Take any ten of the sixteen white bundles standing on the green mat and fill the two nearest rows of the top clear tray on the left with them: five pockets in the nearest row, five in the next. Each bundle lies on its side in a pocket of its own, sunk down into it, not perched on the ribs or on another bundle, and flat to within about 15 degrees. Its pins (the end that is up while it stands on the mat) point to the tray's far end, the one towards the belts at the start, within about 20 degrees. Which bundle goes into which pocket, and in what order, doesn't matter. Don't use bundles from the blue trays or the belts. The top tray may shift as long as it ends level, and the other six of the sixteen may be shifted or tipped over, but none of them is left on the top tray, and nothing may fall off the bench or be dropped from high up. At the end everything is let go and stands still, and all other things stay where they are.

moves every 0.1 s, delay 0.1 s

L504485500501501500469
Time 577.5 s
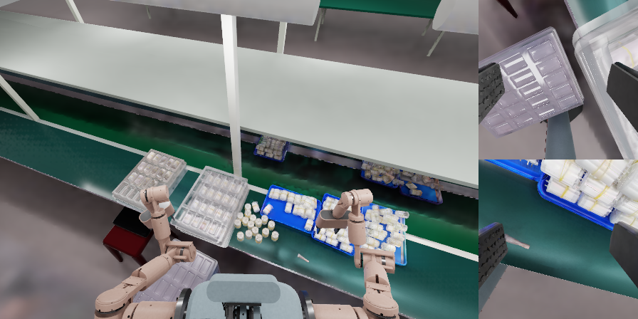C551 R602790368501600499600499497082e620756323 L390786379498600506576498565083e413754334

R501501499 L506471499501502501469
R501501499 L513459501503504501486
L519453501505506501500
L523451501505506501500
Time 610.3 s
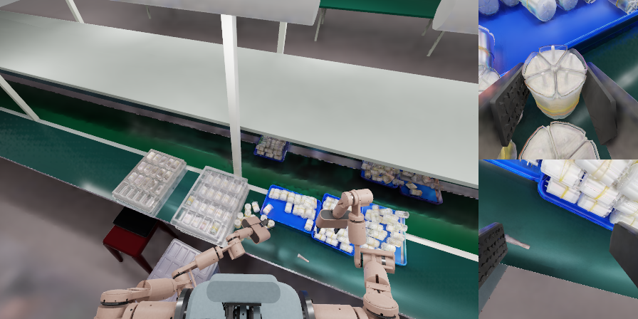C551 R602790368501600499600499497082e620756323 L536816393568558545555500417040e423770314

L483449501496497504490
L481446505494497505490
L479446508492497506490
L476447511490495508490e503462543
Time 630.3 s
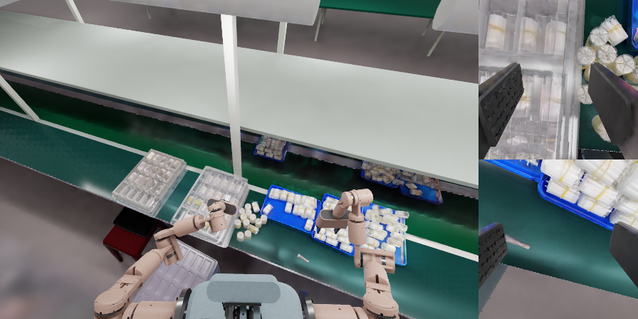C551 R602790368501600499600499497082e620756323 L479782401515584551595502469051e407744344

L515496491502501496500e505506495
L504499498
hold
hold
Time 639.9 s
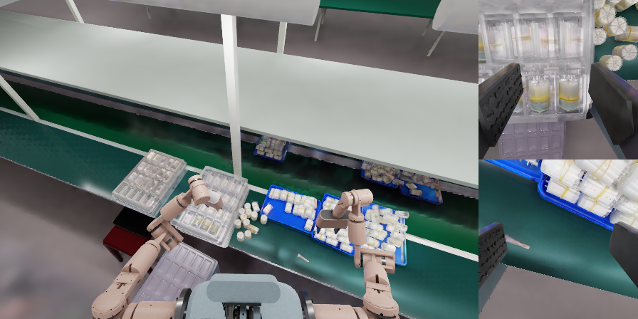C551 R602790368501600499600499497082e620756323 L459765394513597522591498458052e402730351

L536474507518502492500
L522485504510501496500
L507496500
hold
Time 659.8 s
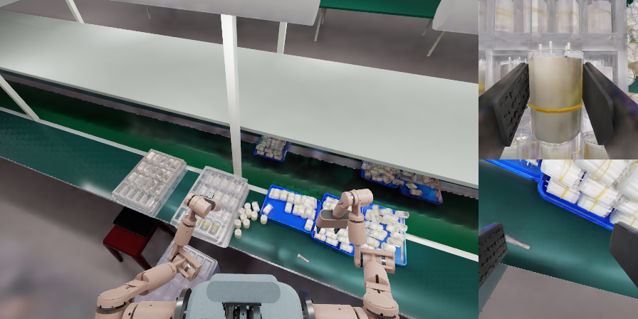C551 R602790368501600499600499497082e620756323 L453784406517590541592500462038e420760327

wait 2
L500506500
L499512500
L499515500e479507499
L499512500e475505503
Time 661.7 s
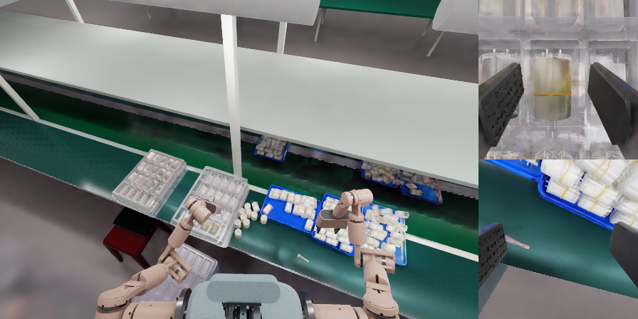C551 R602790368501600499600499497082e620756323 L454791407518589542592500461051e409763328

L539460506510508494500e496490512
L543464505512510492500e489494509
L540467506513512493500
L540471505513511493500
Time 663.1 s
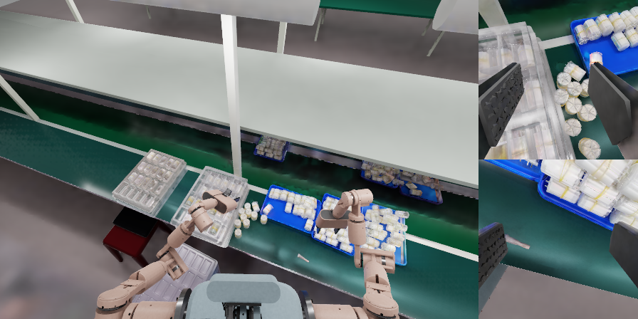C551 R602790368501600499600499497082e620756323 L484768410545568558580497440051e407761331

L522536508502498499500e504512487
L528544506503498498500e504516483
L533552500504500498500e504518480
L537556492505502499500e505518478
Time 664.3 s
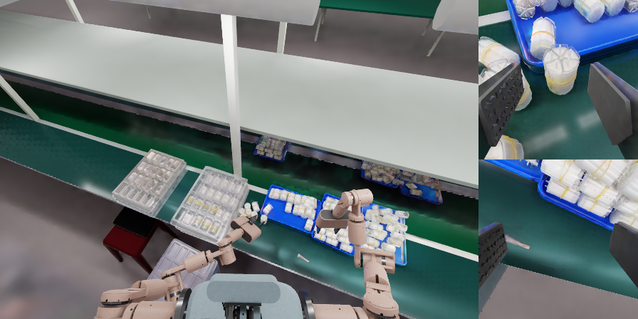C551 R602790368501600499600499497082e620756323 L518815396557557559572500431051e411775312

hold
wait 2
L504505503
L507509505
L509509506
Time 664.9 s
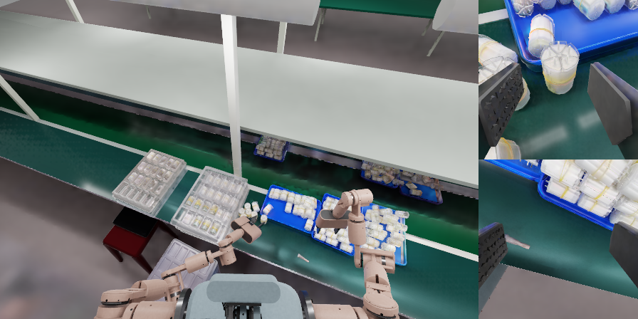C551 R602790368501600499600499497082e620756323 L519818397557558559572500431051e412775311

L509508507e518501492
L507507506e517501491
L508508505
L508509507
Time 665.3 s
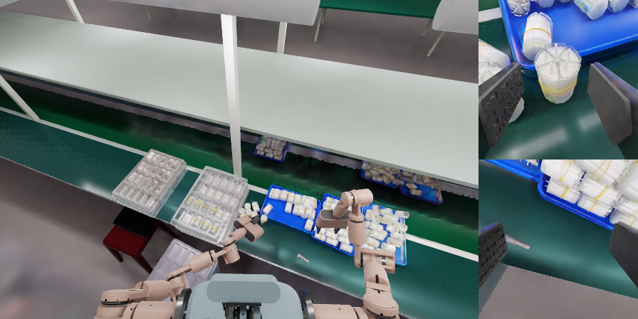C551 R602790368501600499600499497082e620756323 L522821400557558559572500431051e418774310

L507508507
L508504508
L509502510
L507500507
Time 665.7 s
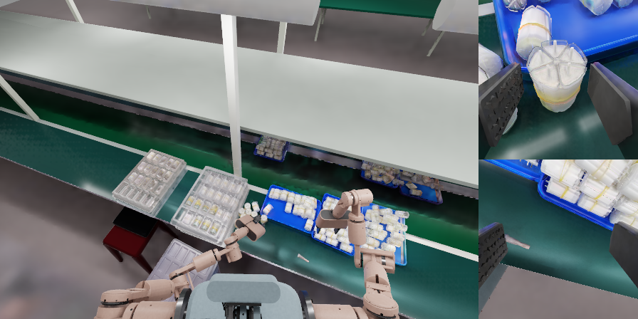C551 R602790368501600499600499497082e620756323 L525824403557558559572500431051e421772311

L503499503500500500479
L501500500500500500479
L500500500500500500490
L500500500500500500491
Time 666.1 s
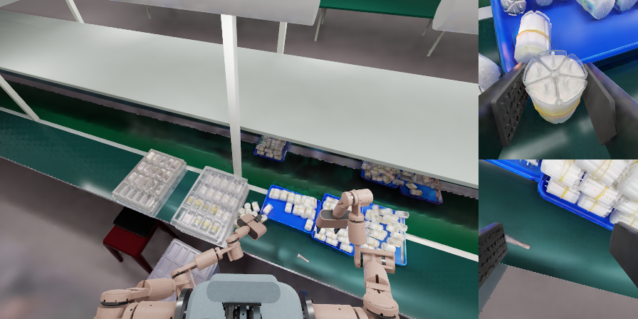C551 R602790368501600499600499497082e620756323 L526823404557557559572500431040e423771313

L500500500500500500491
L497484497496499502490
L494468494492498505490
L491457494489497507490
L488455493486496509490
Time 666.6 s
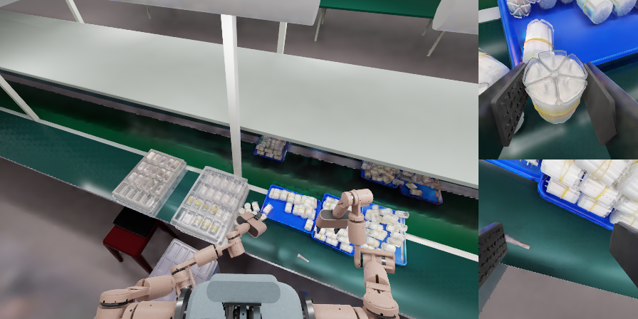C551 R602790368501600499600499497082e620756323 L523814402550567554574498433040e424766319

L486453493485496509490
L485453493485496509490
L482456494484495509490
L481457494484496509490
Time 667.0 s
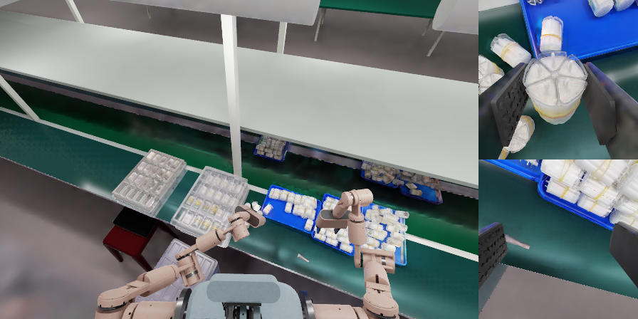C551 R602790368501600499600499497082e620756323 L517799399538583542579495438040e429754329

L477459495485496510490
L474460495486496511490
L472463496485496510490
L471464496485496510490
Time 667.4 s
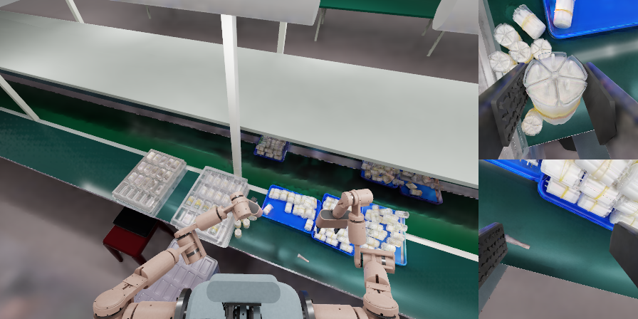C551 R602790368501600499600499497082e620756323 L505783395521596520584493446040e431726345

L469466496485495510490
L467467497485495510490
L480479500492497506490
L493489504
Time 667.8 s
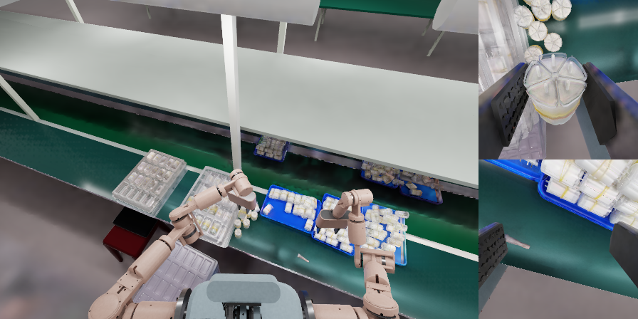C551 R602790368501600499600499497082e620756323 L494771394507600502588495452040e432703351

hold
hold
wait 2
L483504505498499502490e494503502
L439512515494497506490e477510507
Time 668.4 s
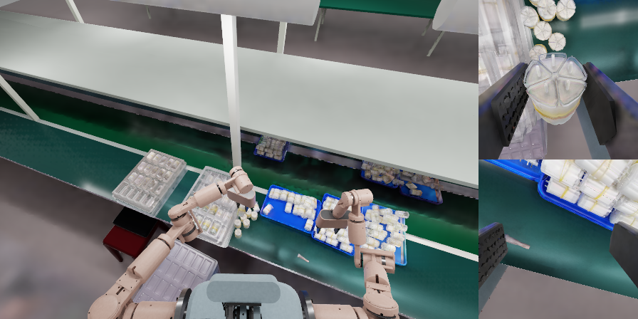C551 R602790368501600499600499497082e620756323 L493771394507600501587495451040e429701352

L388522519489495511490e456519512
L353528511484493513490e442524512
L348526494480492512490e439525508
L370519480480493508490e448520503
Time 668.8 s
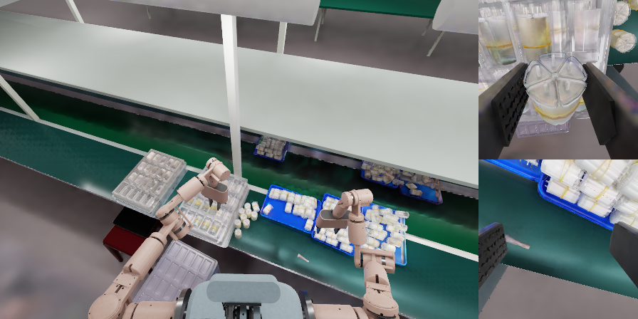C551 R602790368501600499600499497082e620756323 L440781399490598481591501458040e414707355

L417510480486494505490e465513501
L466504491495497502490e484506500
L494501498
hold
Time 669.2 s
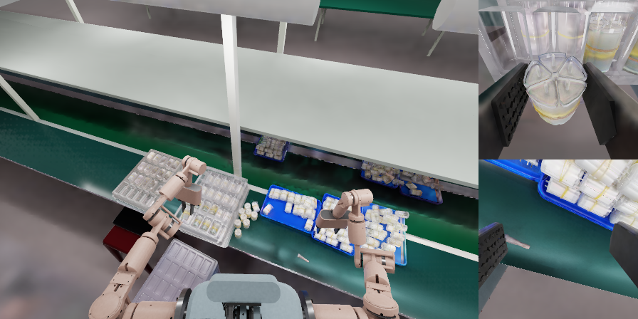C551 R602790368501600499600499497082e620756323 L419783395487594469592501462040e403711356

hold
hold
hold
L499506500
L498512501
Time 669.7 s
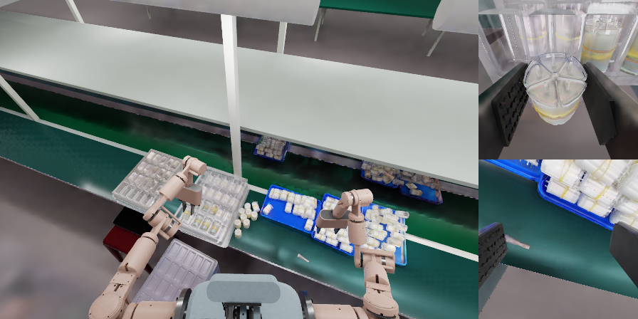C551 R602790368501600499600499497082e620756323 L419784394487594469592500461040e403712356

L498515500
L498513500
L499513500
L500514500
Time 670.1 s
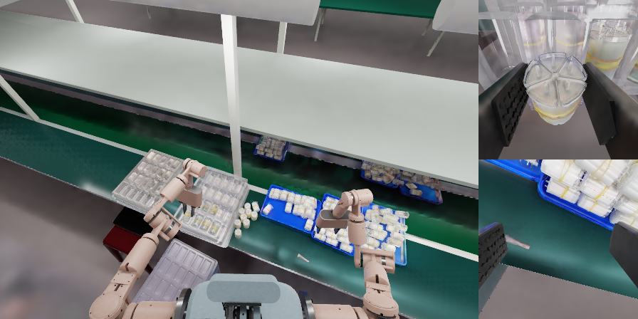C551 R602790368501600499600499497082e620756323 L418790394487594469592500462040e403714356

L500515500
L500513500
L500507500499500500514
L500502499499501500513
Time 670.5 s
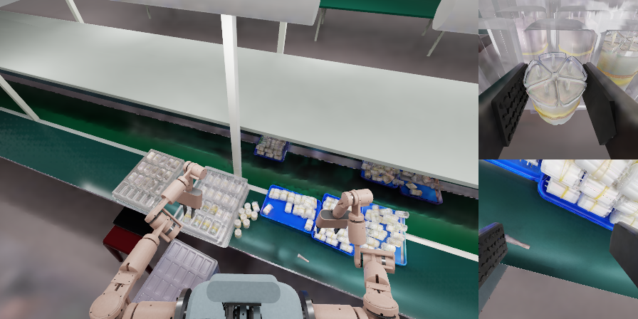C551 R602790368501600499600499497082e620756323 L418795394487594468592500462045e404715355

L500499500500500500506e499502500
hold
hold
hold
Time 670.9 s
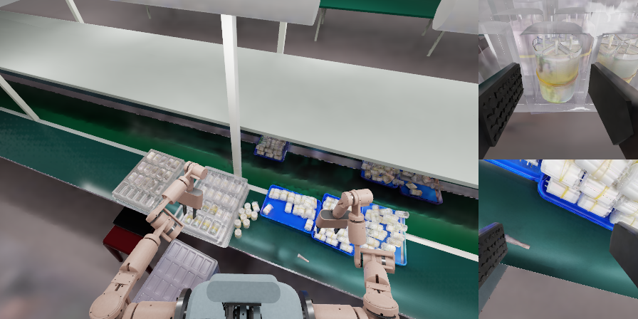C551 R602790368501600499600499497082e620756323 L418795395487594469592500461052e403717355

L505486499506499499500
L509472497511499497500
L510473495515500495500
L512478495517499495500
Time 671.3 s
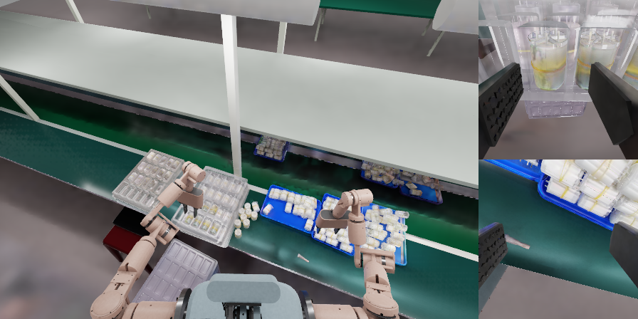C551 R602790368501600499600499497082e620756323 L422786394491598482593502463052e395724353

L516481493518499495500
L519480493518499495500
L523479492518499495500
L526478491518499495500
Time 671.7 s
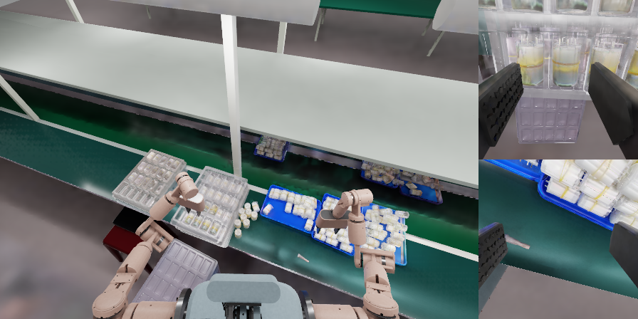C551 R602790368501600499600499497082e620756323 L431777391500600508594503467052e389735349

L529478490518500495500
L532477489519500495500
L520486493511500496500
L508496496504500497500e513507497
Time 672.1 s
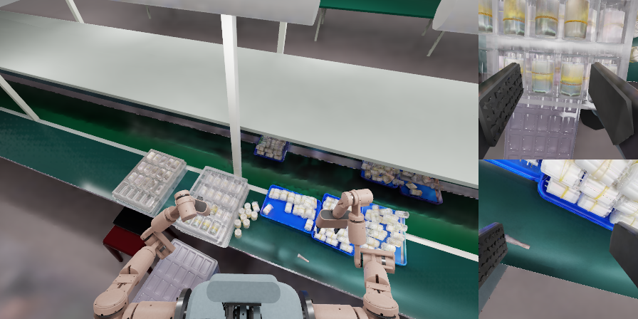C551 R602790368501600499600499497082e620756323 L441768387505596529594505467052e394741346

L502501498e496498501
Le490493504
Le489493504
Le490494504
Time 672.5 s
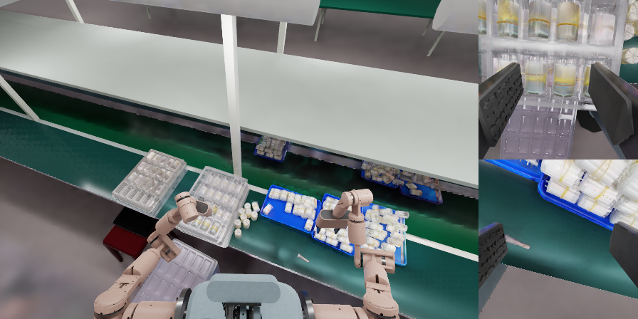C551 R602790368501600499600499497082e620756323 L441769387505596528595504469052e398744344

Le490493504
L501501501500499500500e501502499
L505505505502498499500e502505497
L509511509503496498500e504510494
L513517513505494497500e506515490
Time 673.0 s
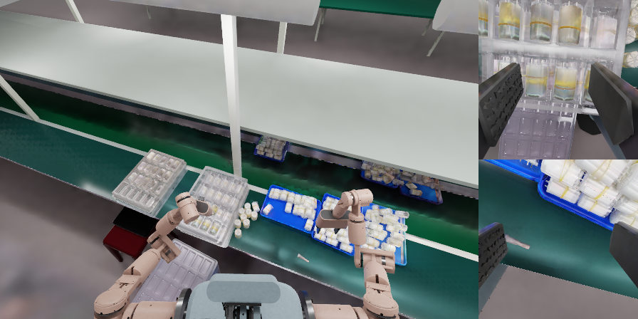C551 R602790368501600499600499497082e620756323 L442771389506595531596504472052e399746343

L517521517507493497500e508518487
L519523520508493497500e510521485
L521524521510493497500e512523482
L523524522512492497500e513525478
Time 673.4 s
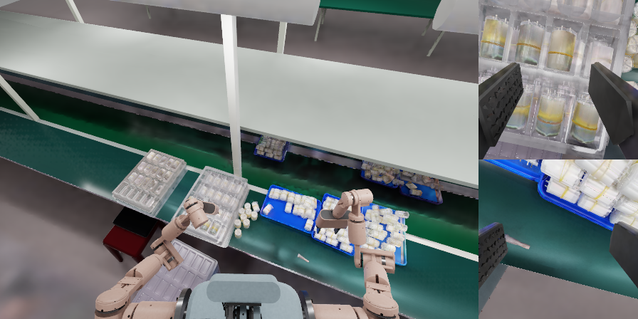C551 R602790368501600499600499497082e620756323 L450779398506590543598501483052e403754337

L524522521514494497500e513526476
L526518519515496497500e513526473
L527514516516497498500e514525472
L530509512517499498500e515524470
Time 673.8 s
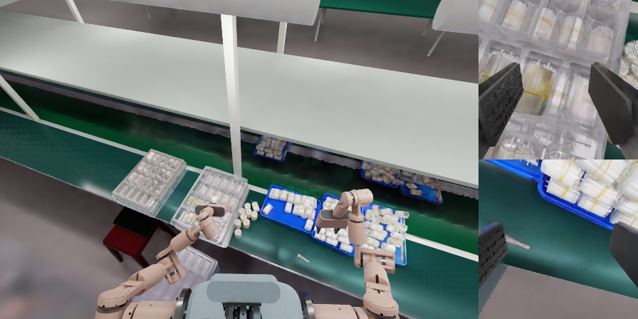C551 R602790368501600499600499497082e620756323 L461786407506578563600500490052e408764327

L533504508518501499500e514522469
L535499503517503499500e514520470
L537494498516504499500e513518470
L537491494516505498500e512515472
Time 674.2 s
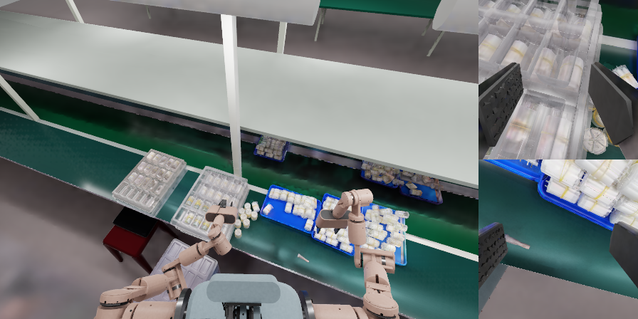C551 R602790368501600499600499497082e620756323 L475785409511559580599500487052e413772315

L536489490514506499500e510513474
L532490488512506499500e509510477
L528490489510505499500e508508481
L521492490507504500500e506505486
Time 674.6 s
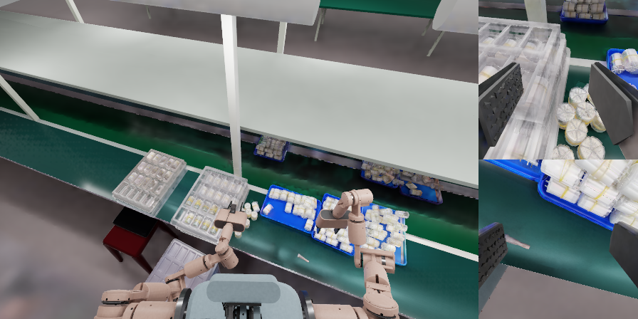C551 R602790368501600499600499497082e620756323 L488780405519543588598501479052e416776307

L513495493504502500500e504503492
L505498497e502501497
hold
hold
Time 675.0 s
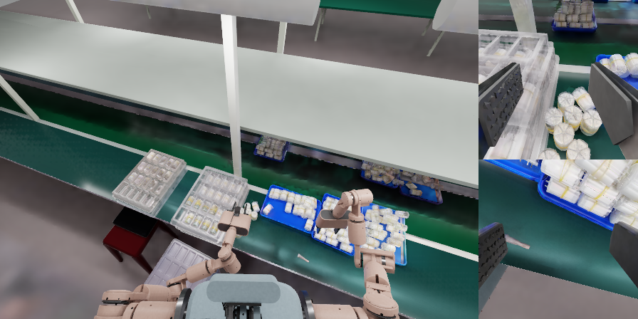C551 R602790368501600499600499497082e620756323 L491779403520540589597502477052e417778304

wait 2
L499503501e500501498
L497510502502497499500e501503494
L495519501503493499500e503504488
L496527498504493500500e506506482
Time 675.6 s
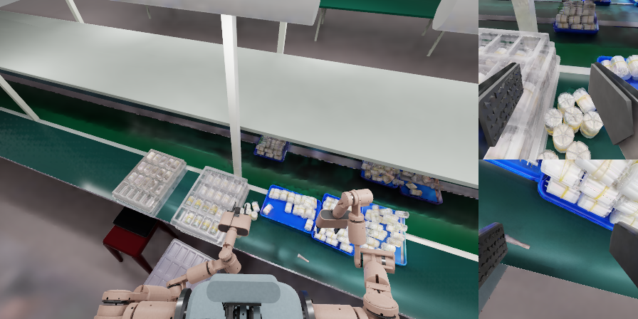C551 R602790368501600499600499497082e620756323 L491781403518538591598501480052e418778302

L501532494506494500500e506507477
L506538488506496500500e507507474
L513542481506499501500e507506473
L519544474505502501500e507505473
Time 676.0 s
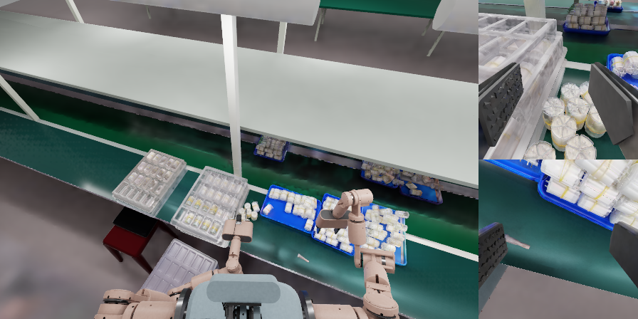C551 R602790368501600499600499497082e620756323 L493796399511529595599500488052e420781292

L523544470503504501500e506504475
L523540469501506500500e506503478
L520531473501506500500e504502483
L512520482500504501500e503501490
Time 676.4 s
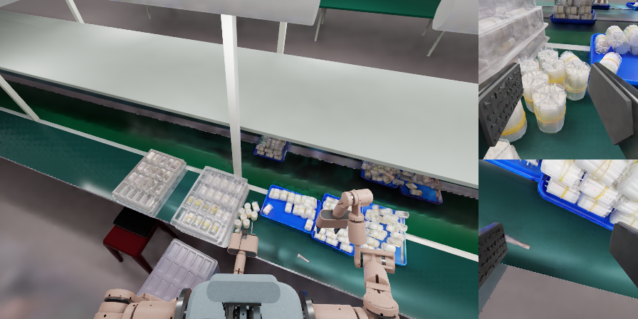C551 R602790368501600499600499497082e620756323 L500810389517525595598499482052e422782284

L505509493e502500496
L501502499
hold
hold
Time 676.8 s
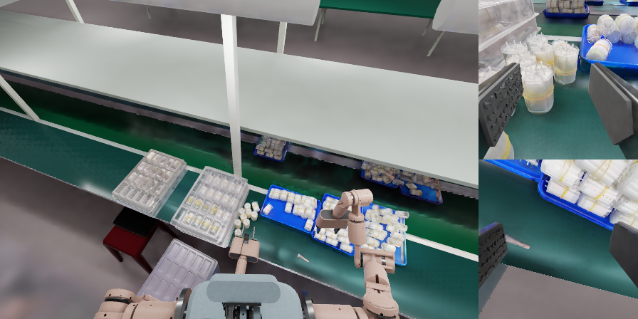C551 R602790368501600499600499497082e620756323 L502814386519526595598500480052e422783282

hold
L500506501
L501511503
L501514504
L501513505e509498498
L501513504e509498497
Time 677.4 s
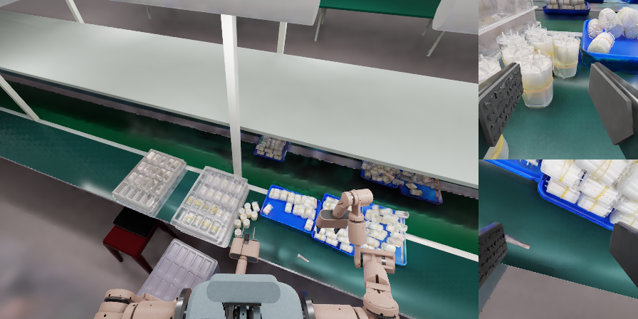C551 R602790368501600499600499497082e620756323 L503819388519525595598500480052e423782283

L501513503
L498511506
L495508510
L495505509
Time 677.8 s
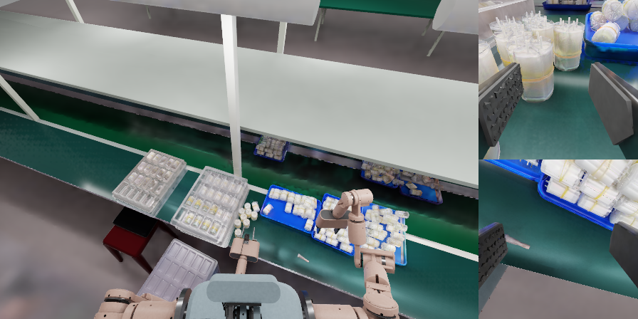C551 R602790368501600499600499497082e620756323 L502824390519526595598500480052e425781284

L493503509
L491502510e497501501
L489501511e496501501
L492501507
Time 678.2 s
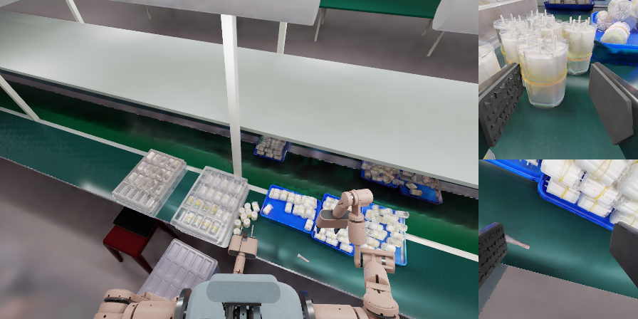C551 R602790368501600499600499497082e620756323 L500824394519526595598500480052e424781286

L498501508
L501500513
L502499512
L501498507500499500478
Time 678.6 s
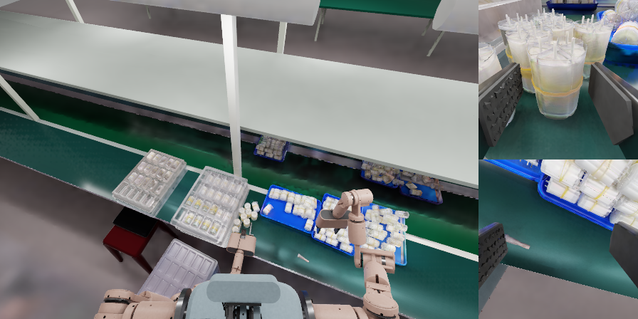C551 R602790368501600499600499497082e620756323 L499825398519525595598501480052e424781288

L500499502500500500478
L501500500500500500490
L500500500500500500491
L500500500500500500491
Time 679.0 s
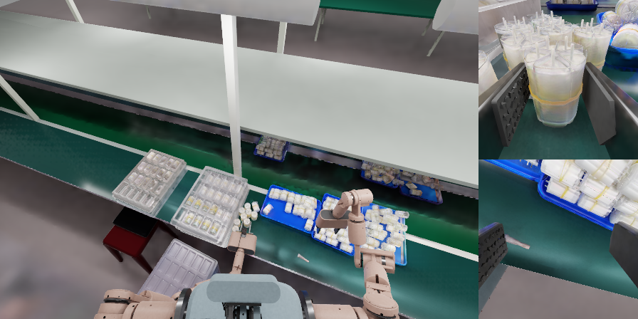C551 R602790368501600499600499497082e620756323 L499825398519526595598500480039e424781289

L500500500500500499491
L499488498494501501490
L498476496488501504490
L497473495484500501490
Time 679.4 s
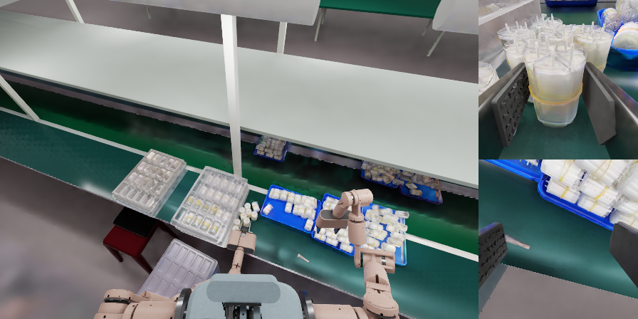C551 R602790368501600499600499497082e620756323 L498820398519534592597505478039e425781286

L497476495482501500490e509498495
L496475497481501500490e506495516
L496473499482502502490
L494473501483501503490
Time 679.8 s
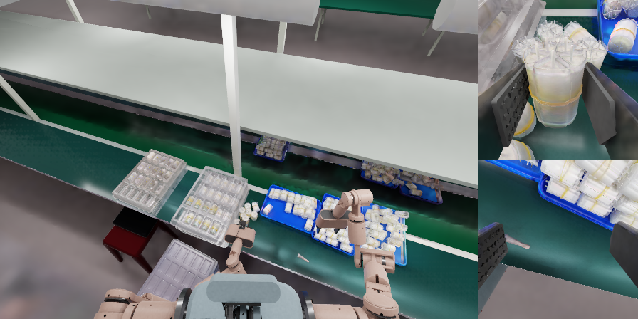C551 R602790368501600499600499497082e620756323 L495811396518558579597504475039e428779288

L495470502483501503490e500481559
L493469505483502504490e497474567
L492467507484503504490
L490467509484502504490
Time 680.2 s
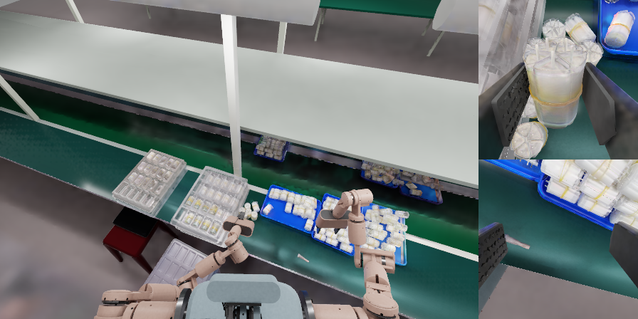C551 R602790368501600499600499497082e620756323 L493800396516578561596504471039e430769310

L490467509484502504490e496452566
L488465511484502505490e494445563
L486465513484502505490
L486464515484502505490
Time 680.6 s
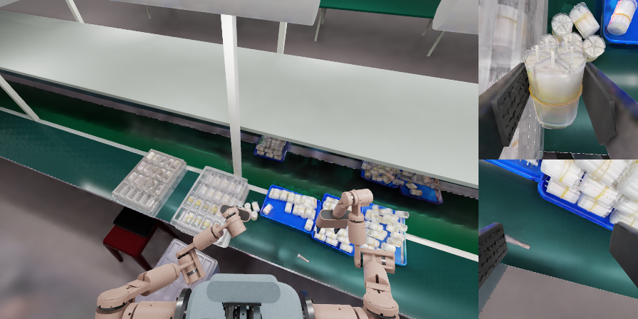C551 R602790368501600499600499497082e620756323 L489790399512590542595503468039e430752331

L486465514483502505490e496428545
L492476510491501503490e495453527
L496488507
hold
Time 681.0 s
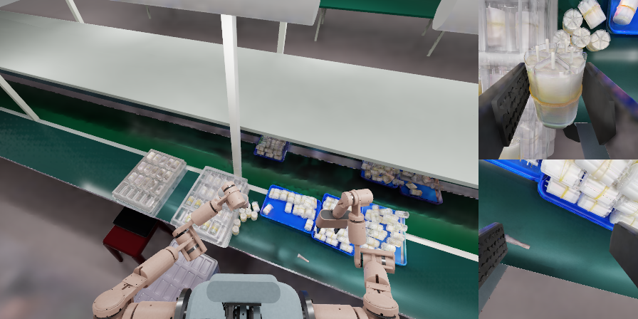C551 R602790368501600499600499497082e620756323 L485779403507596526594503465039e429731345

hold
hold
L486506499495500502490e493495504
L458515496485502506490e481484513
L437515493479502506490e471475518
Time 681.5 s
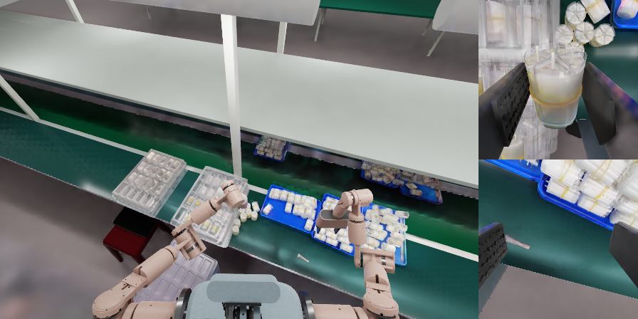C551 R602790368501600499600499497082e620756323 L478783402503599516592503462039e426729347

L446507493482500503490e473478515
L475500498492499501490e487488507
L494499501
hold
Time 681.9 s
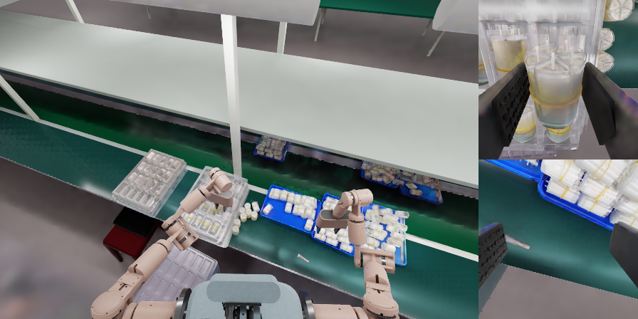C551 R602790368501600499600499497082e620756323 L464785400500600500593500463039e419723351

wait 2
L500505500
L501512500
L501515499
L500513499
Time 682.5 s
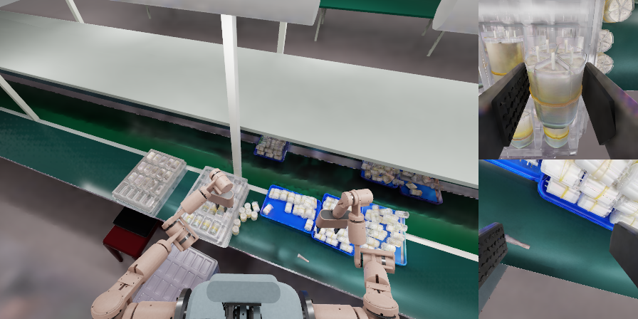C551 R602790368501600499600499497082e620756323 L465788400500600500593500462039e419724351

L500513500e493499502
L500514500e492498503
L498515500
L499513500
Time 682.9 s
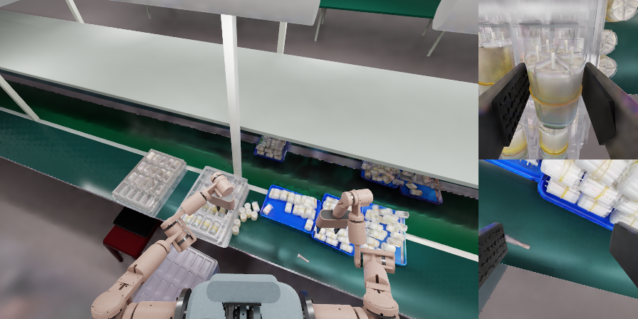C551 R602790368501600499600499497082e620756323 L465793400500600501592500462039e418725351

L499507500500500500514
L500502500500500500513
L500500500500500500507
hold
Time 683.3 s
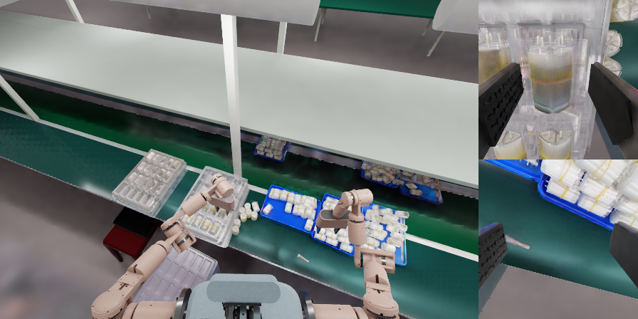C551 R602790368501600499600499497082e620756323 L465795400500600501592500462052e417727350

hold
hold
L503492500507500497500
L505484500514499495500
L505486499517499494500
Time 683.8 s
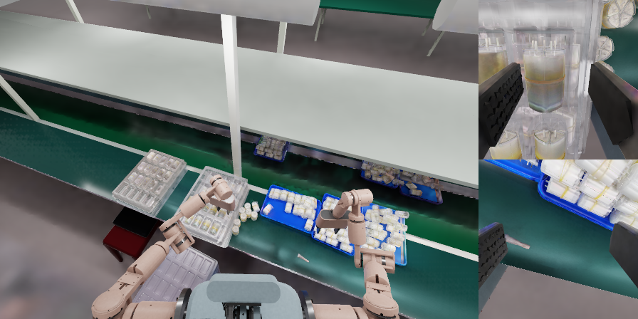C551 R602790368501600499600499497082e620756323 L467792400504600508593499463052e414730350

L507488498518500494500
L510487497518500494500
L512486497518500494500
L516485497518500494500
